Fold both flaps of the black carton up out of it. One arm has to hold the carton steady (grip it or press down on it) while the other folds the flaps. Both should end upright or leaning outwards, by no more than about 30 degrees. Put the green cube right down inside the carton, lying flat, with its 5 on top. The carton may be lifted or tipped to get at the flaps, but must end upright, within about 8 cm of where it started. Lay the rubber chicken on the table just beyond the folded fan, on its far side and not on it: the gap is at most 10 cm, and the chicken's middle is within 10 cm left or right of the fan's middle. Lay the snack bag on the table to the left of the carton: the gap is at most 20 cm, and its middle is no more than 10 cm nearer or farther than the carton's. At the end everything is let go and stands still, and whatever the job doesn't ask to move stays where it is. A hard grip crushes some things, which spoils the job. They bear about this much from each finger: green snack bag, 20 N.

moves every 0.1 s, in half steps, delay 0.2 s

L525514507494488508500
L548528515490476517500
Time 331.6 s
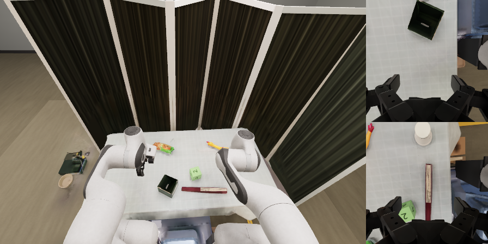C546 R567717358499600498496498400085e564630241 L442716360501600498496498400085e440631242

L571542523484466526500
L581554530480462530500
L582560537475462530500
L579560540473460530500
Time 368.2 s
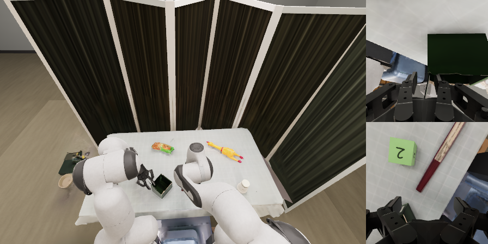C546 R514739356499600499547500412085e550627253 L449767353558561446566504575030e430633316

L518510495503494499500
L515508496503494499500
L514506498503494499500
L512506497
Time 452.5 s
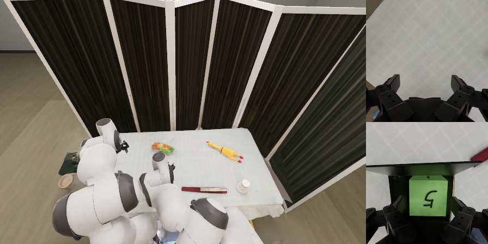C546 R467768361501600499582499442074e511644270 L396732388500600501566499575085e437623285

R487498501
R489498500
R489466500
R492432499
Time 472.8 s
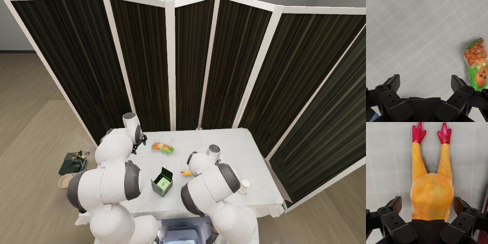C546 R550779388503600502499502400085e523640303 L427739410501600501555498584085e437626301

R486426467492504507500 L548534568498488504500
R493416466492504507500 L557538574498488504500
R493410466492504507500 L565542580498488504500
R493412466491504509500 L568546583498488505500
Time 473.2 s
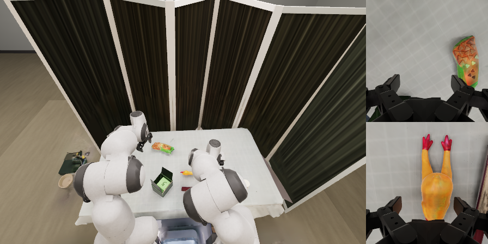C546 R549767390504600503500503400085e525636294 L435742417503600501550498586085e437629308

R496418465492504507500 L567550585498486505500
R500422467491504505500 L567550585499486506500
R505422469490504502500 L565552584499486506500
R510424474492504499500e500496447 L560548580499488506500
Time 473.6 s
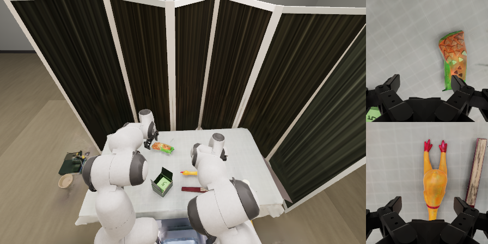C546 R548752389499600504500504400085e528632285 L447746425503600501545498589085e439633317

R513440477492504494500e495500458 L543540565499490506500
R512464479493504492500 L534536560499492506500
R511486476492504494500 L526532554499492506500
R512500474492506494500 L522528547499492508500
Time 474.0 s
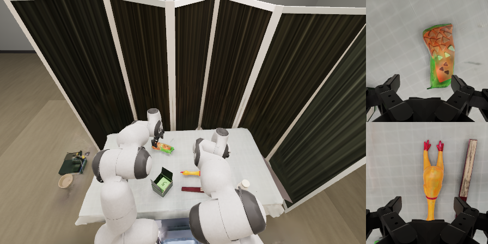C546 R548742388497600504500504400085e529631279 L456751433504600501541498591085e440638325

R512504474492506494500 L520526542499492508500
R512504474491506496500 L518524539497494507500
R512504474491506496500 L514524533497494507500
R509504480493506497500 L510522531497494507500
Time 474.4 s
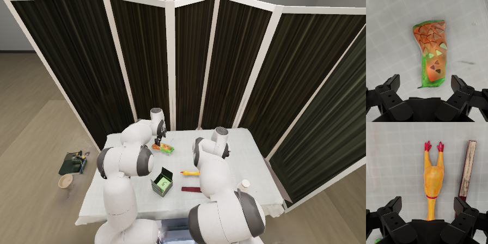C546 R548741388498600503500503400085e528632278 L460753437504600502539497592085e441641329

R507504485496504498500 L507522527499494508500
R504506491 L507522527498496510500
R502506495 L506522525498496510500
R502504496 L503520523496496509500
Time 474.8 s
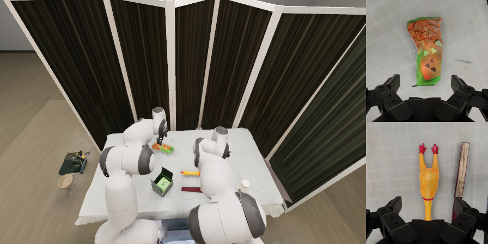C546 R550741386499600500498500400085e529631277 L462754440504600502538497593085e442643331

L498518519496496509500
L494516517499496508500
L493514516499496508500
L492514514499498508500
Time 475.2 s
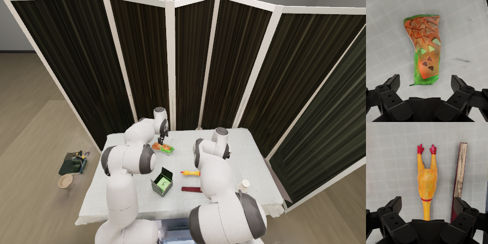C546 R550742385499600500498500400085e529631277 L464755441504600501537497593085e442644333

L493514515499498508500
L496514514499498508500
L498512510
L499506506
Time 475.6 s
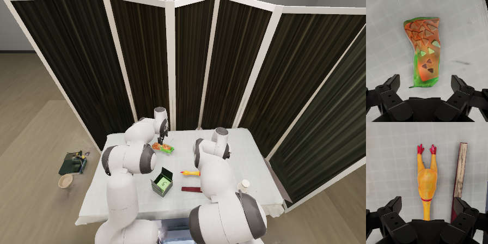C546 R550742385499600500498500400085e529631277 L463756442501600501537499593085e443645334

hold
L498496499
L497494497
L497496497
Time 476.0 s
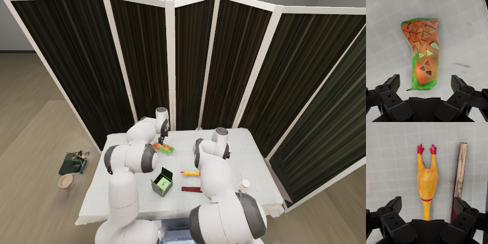C546 R550742385499600500498500400085e529631277 L463757443500600500536500593085e443646335

L500496496
L500496496
L500496496
L500496496
L500496496
L500496496
L500498496
L500498496
L500498496
L500500496
L500500496
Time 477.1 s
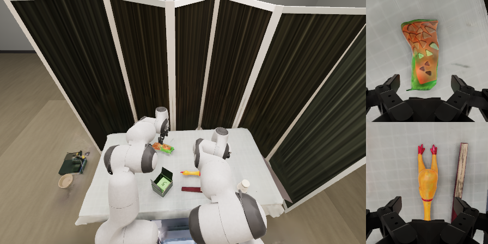C546 R550742385499600500498500400085e529631277 L463757443500600501536500593085e443646335

L500502496
L500502496
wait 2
L500530500
L497560501
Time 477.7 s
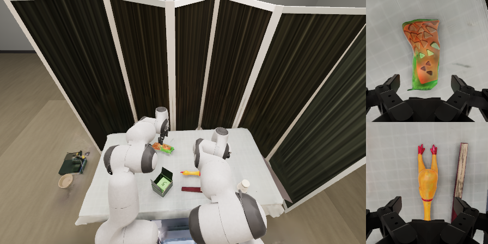C546 R550742385499600500498500400085e529631277 L463757442500600500536500593085e443646335

L498574504
L498594510
L498604514
L499600517
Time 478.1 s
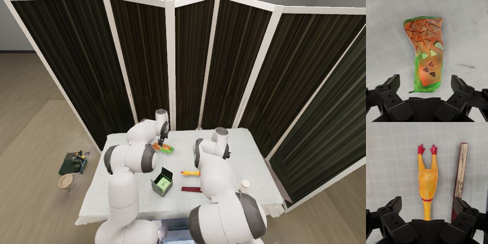C546 R550742385499600500498500400085e529631277 L463763440500600499536500593085e443648336

L501592518
L503580519
L502566521
L502554521
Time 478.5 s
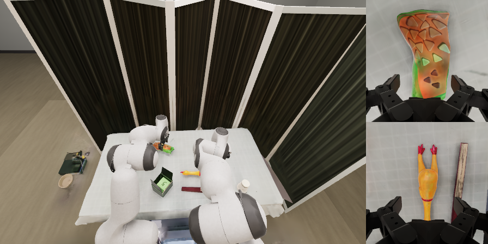C546 R550742385499600500498500400085e529631277 L462776440500600499536501593085e443652340

L501538522
L501534522
L501532522
L501534522
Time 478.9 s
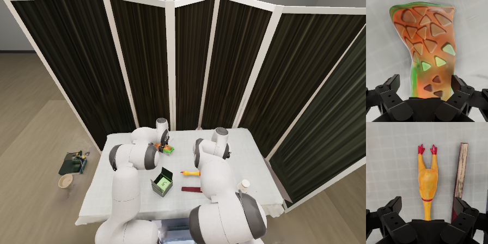C546 R550742385499600500498500400085e529631277 L463781440500600499536501593085e444654342

L501538522
L501542522
L501544522
L501538522
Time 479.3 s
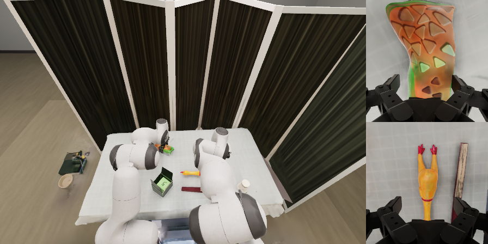C546 R550742385499600500498500400085e529631277 L463783440501600499536500593085e444655343

L500528524
L499522526
L501516527
L501516527
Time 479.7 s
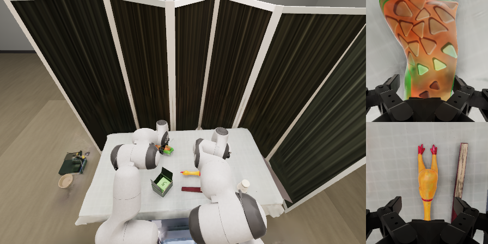C546 R550742385499600500498500400085e529631277 L463786439501600499536501593085e444657344

L501516527
L501516522
L501514518
L502510510
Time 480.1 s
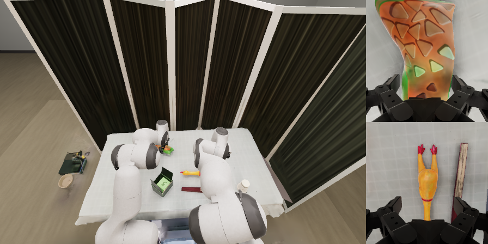C546 R550742385499600500498500400085e529631277 L463787441500600500537500593085e445658345

L500502504
hold
L499494497
L499494497
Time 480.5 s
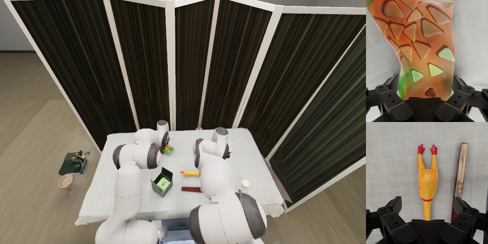C546 R550742385499600500498500400085e529631277 L463789443500600500537500593085e445660346

L500494496
L500496496
L500496496
L500496496
L500496496
L500496496
L500496496
L500496496
L498496495
L499498493
L499498493
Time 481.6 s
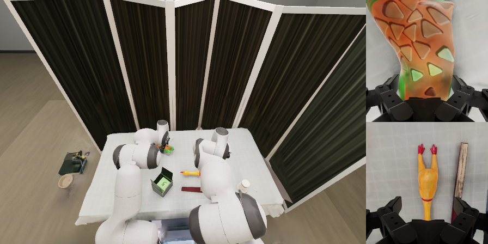C546 R550742385499600500498500400085e529631277 L463788443500600501536499593085e445660346

L499500493
L499500493
L500500496
hold
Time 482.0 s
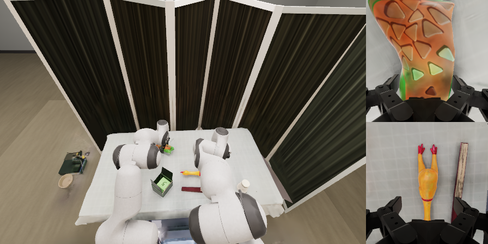C546 R550742385499600500498500400085e529631277 L463788443500600501536499593085e445660346

L500500500498500499487
L500500500498500499487
L500500500500500500488
hold
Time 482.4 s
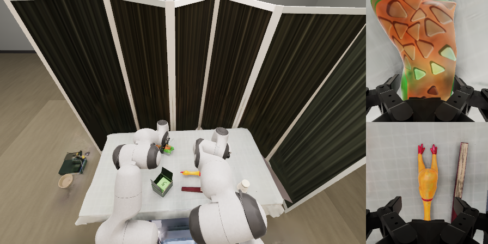C546 R550742385499600500498500400085e529631277 L463788442500600501536500593072e445659346

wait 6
L499470502
L499438502
L499406502
L500384500
L502408496
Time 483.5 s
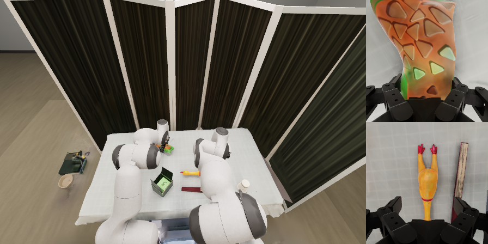C546 R550742385499600500498500400085e529631277 L463785443500600501536500593072e445658345

L503442493
L507478490
L508500488
L507508490496500494500
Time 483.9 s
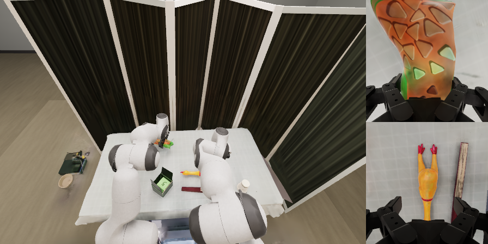C546 R550742385499600500498500400085e529631277 L462771444498600502536499593072e445652340

L507504494
L507500499
L505498502
L503498503
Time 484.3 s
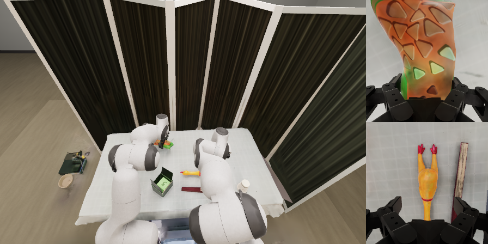C546 R550742385499600500498500400085e529631277 L462772442499600500536500593072e445651340

L501498503
L500498504
L498498504
L498498504
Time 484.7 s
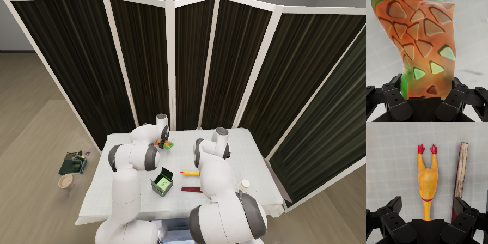C546 R550742385499600500498500400085e529631277 L463772442501600500536500593072e445651340

L498498504
L498498504
hold
hold
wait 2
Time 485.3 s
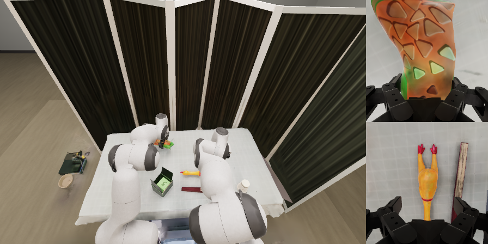C546 R550742385499600500498500400085e529631277 L462772443501600500536499593072e444651339

hold
L484498477
L466496454
L448494430
L455492435
L452486426
L450484420
